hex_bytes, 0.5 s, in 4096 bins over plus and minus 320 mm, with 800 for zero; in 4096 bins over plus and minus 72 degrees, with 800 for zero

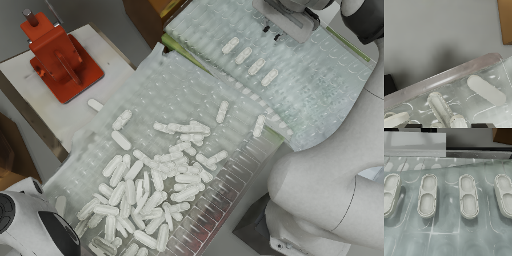R 246 1037 636, -35 86 -36, -72 0 69, 33. L -305 890 52, 1 100 0, -51 1 86, 33. Camera 1088, 0 95 30, 100 0 0

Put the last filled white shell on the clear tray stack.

done
